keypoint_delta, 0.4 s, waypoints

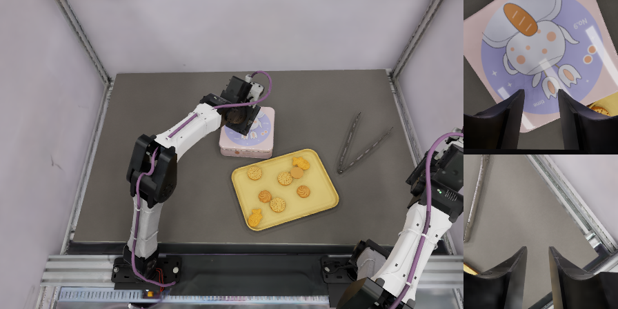R 468 767 351, 46 66 60, 79 0 -61, 26. L -2 862 596, 31 82 48, 83 1 -55, 41. Camera 965, -4 87 49, 100 4 0

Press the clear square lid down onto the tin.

R500500500497500503504500497 L478405466526487499495489521
